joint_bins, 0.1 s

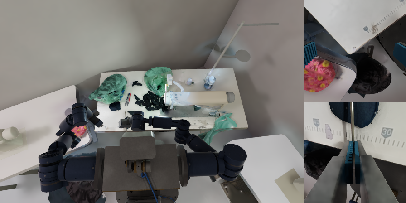R joints 146 -122 6 53 58 -71 -105, 275 134 26, -5 36 -93, 11 -93 -36, 3. L joints -116 -77 139 -135 -41 135 -35, 305 333 128, 0 -1 -100, -65 -76 0, 92. Camera 1 -37 1238, 37 -2 -93, -4 -100 1

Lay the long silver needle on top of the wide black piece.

127 128 128 127 128 129 128 0 128 128 128 128 128 128 128 255
